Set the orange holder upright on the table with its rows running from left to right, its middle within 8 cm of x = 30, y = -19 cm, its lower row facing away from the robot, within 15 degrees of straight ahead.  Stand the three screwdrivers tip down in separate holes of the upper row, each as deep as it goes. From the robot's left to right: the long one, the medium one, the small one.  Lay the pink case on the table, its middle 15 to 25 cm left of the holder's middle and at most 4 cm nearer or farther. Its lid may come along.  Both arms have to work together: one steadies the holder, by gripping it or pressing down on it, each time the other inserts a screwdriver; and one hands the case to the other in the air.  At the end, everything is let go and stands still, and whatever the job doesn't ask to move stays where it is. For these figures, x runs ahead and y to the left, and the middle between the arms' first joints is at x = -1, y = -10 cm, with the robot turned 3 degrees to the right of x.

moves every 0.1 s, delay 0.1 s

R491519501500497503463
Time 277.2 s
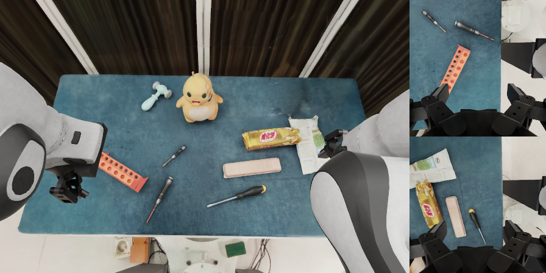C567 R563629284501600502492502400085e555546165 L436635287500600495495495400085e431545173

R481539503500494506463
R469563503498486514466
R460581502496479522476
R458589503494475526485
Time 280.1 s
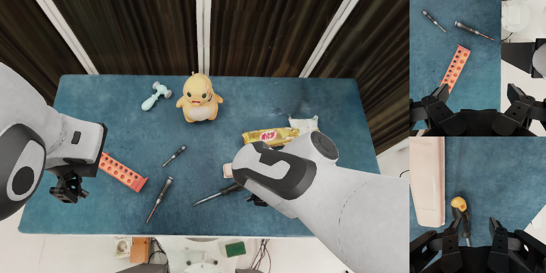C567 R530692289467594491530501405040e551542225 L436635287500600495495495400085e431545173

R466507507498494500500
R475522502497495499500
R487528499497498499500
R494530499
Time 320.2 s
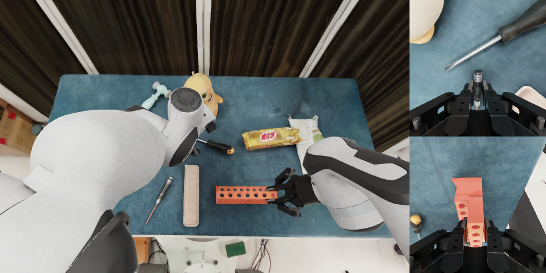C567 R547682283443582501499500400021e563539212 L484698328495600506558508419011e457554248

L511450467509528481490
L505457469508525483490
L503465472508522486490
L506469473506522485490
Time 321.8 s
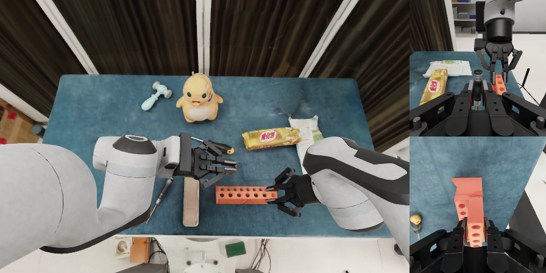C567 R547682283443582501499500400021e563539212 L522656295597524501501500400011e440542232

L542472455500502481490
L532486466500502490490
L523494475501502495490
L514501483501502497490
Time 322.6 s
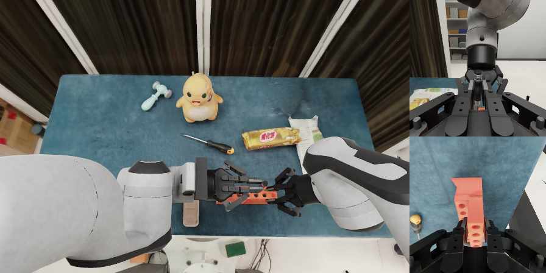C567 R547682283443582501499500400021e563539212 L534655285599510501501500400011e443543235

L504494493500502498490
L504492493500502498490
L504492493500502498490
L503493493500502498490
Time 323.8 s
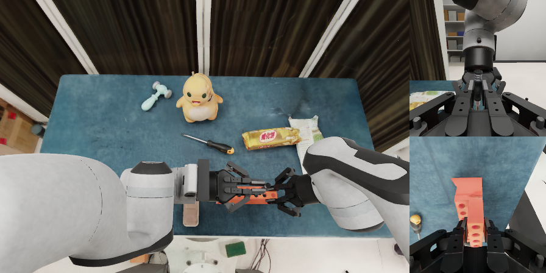C567 R547682283443582501499500400021e563539212 L536654284600508500500500400011e444544235

L498500497
L499500498
hold
hold
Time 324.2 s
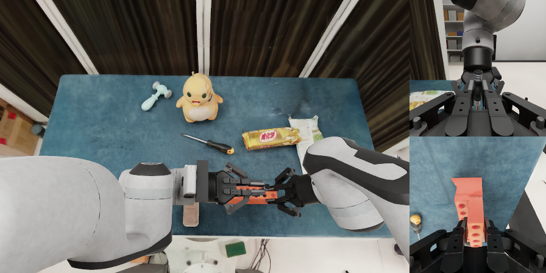C567 R547682283443582501499500400021e563539212 L535654283600508500500500400011e444543235

hold
hold
L499503500500501499490
L497505500500501498490
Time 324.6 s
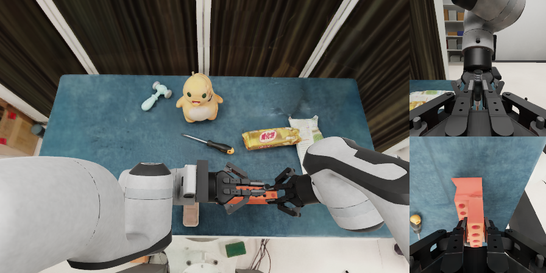C567 R547682283443582501499500400021e563539212 L535654283600508500500500400011e444543235

L496508500500501497490
L497512501
L498515501
L500516502
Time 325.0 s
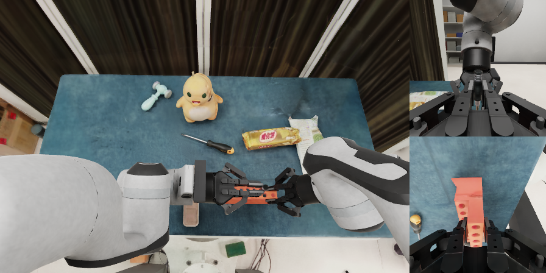C567 R547682283443582501499500400021e563539212 L534654283600507499499499400011e443544235

L501513502
L501511503
L501508504
L501507505
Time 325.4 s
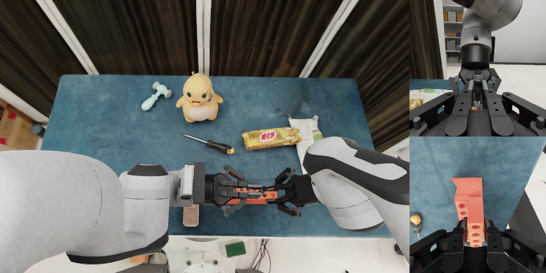C567 R547682283443582501499500400021e563539212 L534656282600506499499498400011e444544237

L501507505
L501507504
L502510505
L502511505
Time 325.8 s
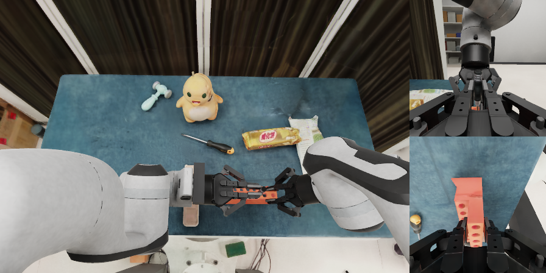C567 R547682283443582501499500400021e563539212 L534657282600506499499499400011e444545238

L502511504
L502510502
R501501499 L502510502
R501501499 L501508502
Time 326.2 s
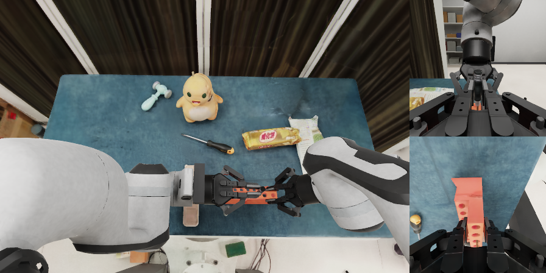C567 R547682283443582501499500400021e563539212 L534660283600506499499500400011e444547242

L501508502
L501509502
L501508502
R501501499 L501509502
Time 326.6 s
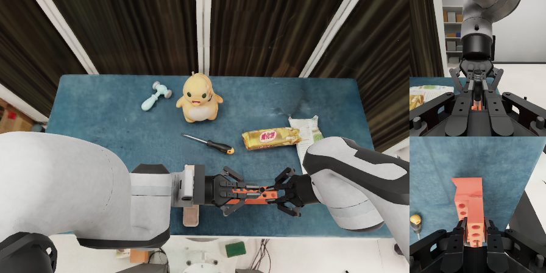C567 R547682283443582501499500400021e563539212 L534662283600506499499500400011e445548245

R501501499 L501509502
R501501499 L501508502
R501501499 L501509502
R501501499 L501509501
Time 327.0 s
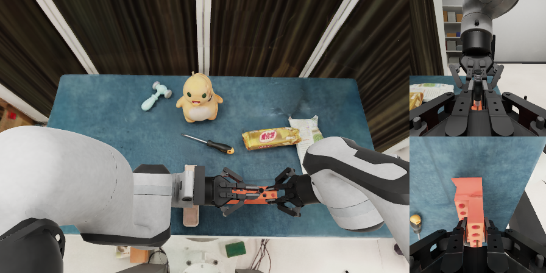C567 R547682283443582501499500400021e563539212 L534665283600506499499500400011e445550248

R501501499 L501508501
R501501499 L501509501
R501501499 L501509502
R501501499 L501508502
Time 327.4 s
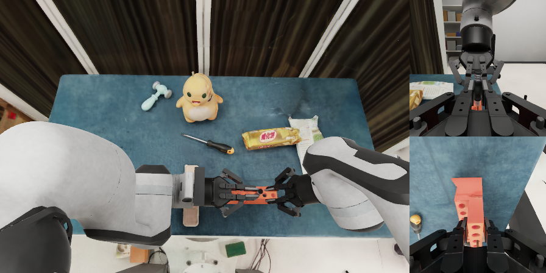C567 R547682283443582501499500400021e563539212 L534667283600506499499500400011e445551250

R501501499 L501509502
R501501499 L501509502
R501501499 L501508502
R501501499 L502509501
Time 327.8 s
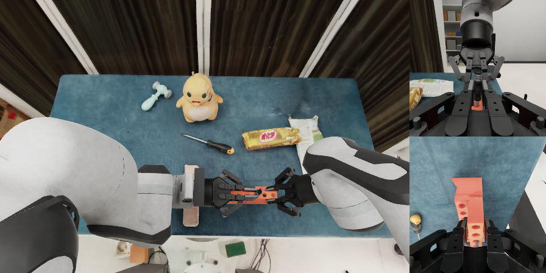C567 R547682283443582501499500400021e563539212 L534670283600506499499500400011e446553252

R501501499 L502509501
R501501499 L501509501
R501501499 L501510501
R501501499 L501511501
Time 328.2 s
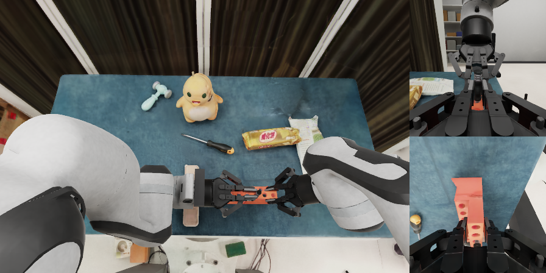C567 R547682283443582501499500400021e563539212 L534672283600505499499500400011e446555255

R501501499 L501510501
R501501499 L501509501
R501501499 L501509501
R501501499 L501509501
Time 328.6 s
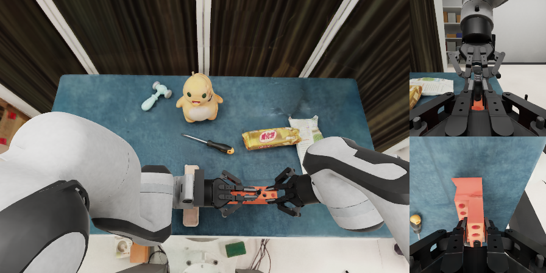C567 R547682283443582501499500400021e563539212 L534672283600504499499500400011e446556256

R501501499 L501509501
R501501499 L501509501
R501501498 L500509500
R501501498 L500509500
R501501498 L500508500
R501501498 L500505500
R501501498 L500502500
R501501498 L500502500500499502531
R501501498 L500502500500499502531
R501501498 L500502500500499502529
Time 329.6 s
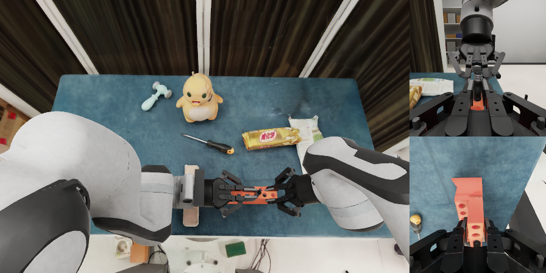C567 R547682283443582501499500400021e563539212 L534672283600504499499500400017e446556256

R501501498 L500502501500499502520
R501501498 L500502501500499502511
R501501498
R501501498
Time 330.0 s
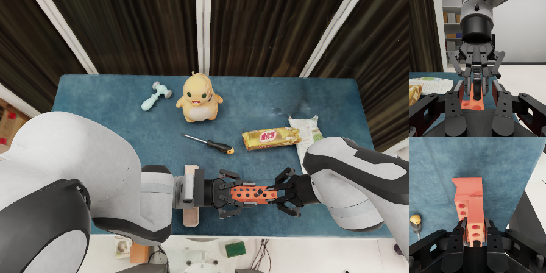C567 R547682283443582501499500400021e563539212 L534673283600505499499500400042e446556256

R501501498
R501501498 L501499500
R501501498 L502498499
R501501498 L502498499
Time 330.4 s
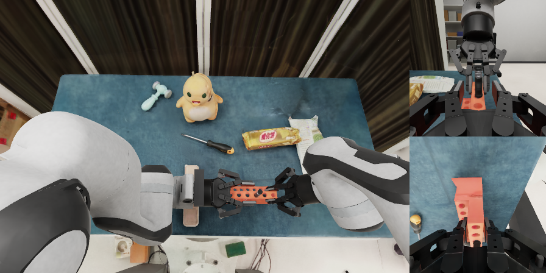C567 R547682283443582501499500400021e563539212 L534673284600505499499500400042e446556256

R501501498 L502498498
R501501498 L501498498
R501501498 L486494499500501505500
R501501498 L471491500500501509500
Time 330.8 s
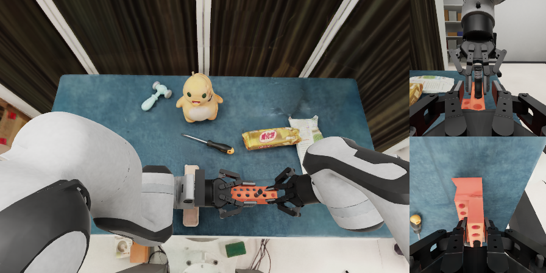C567 R547682283443582501499500400021e563539212 L534674283600506500500500400042e446555255

R501501498 L452490501500501522500
R501501498 L437489501499501533500
R501501498 L432488502498500541500
R501501498 L434486501499499545500
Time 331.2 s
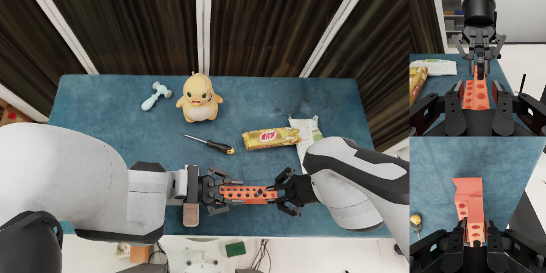C567 R547682283443582501499500400021e563539212 L523676285596529498498500400042e444548245

R501501498 L439489499499499546500
R501501498 L445494497499499546500
R501501498 L451500496498495545500
R501501498 L454506497497491544500
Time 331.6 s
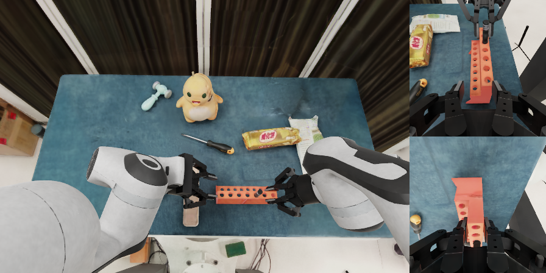C567 R547682283443582501499500400021e563539212 L505675288571570500499501400042e441539221

R501501498 L458510498495483540500
R501501498 L460513498493476537500
R501501498 L462515498491469533500
R501501498 L460517499489463532500
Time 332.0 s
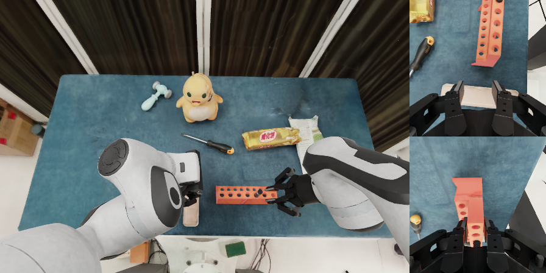C567 R547682283443582501499500400021e563539212 L494676290537593505512501401042e441538212

R501501498 L458519500487458531500
R501501498 L456520501485454531500
R501501498 L454523501482450531500e502504534
R501501498 L452526499478447530500e495506551
